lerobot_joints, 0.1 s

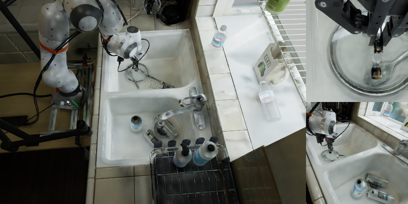R joints 10 23 14 -146 -30 165 62, 375 211 -191, -1 -1 -100, -19 -98 2, 16. Camera 418 -627 931, 4 45 -89, 100 -9 0
{"j1.pos": 10.2, "j2.pos": 22.8, "j3.pos": 13.7, "j4.pos": -145.6, "j5.pos": -29.6, "j6.pos": 165.4, "j7.pos": 62.4, "grip.pos": 18}

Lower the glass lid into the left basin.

{"j1.pos": 10.4, "j2.pos": 23.3, "j3.pos": 13.5, "j4.pos": -146.3, "j5.pos": -29.8, "j6.pos": 166.4, "j7.pos": 62.7, "grip.pos": 6}
